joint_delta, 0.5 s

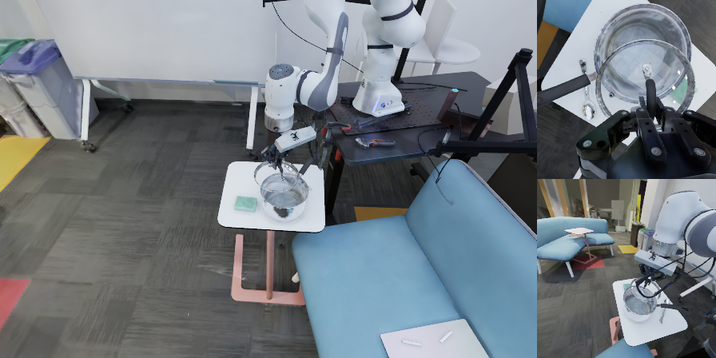R joints 17 31 14 -122 -15 153 109, 489 299 182, 1 1 -100, 93 38 1, 13. Camera 662 1035 873, -13 -69 -71, -98 19 0

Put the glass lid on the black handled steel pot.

R511496502509508479517487
